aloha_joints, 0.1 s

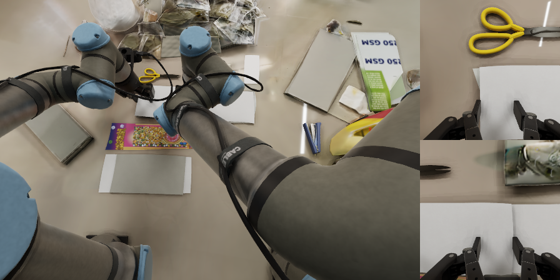R joints -49 -121 -99 -48 95 43, 549 24 23, -1 7 -100, -4 -100 -7, 55. L joints -82 -113 -110 -49 87 10, 558 229 27, -1 -8 -100, -4 -100 8, 56. Camera 216 -56 709, 26 3 -97, 2 -100 -3
[-1.437, -1.971, -1.920, -0.863, 1.518, 0.172, 0.64, -0.855, -2.109, -1.722, -0.846, 1.660, 0.749, 0.63]

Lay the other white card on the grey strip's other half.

[-1.439, -1.976, -1.922, -0.859, 1.513, 0.172, 0.63, -0.853, -2.112, -1.720, -0.839, 1.664, 0.749, 0.63]
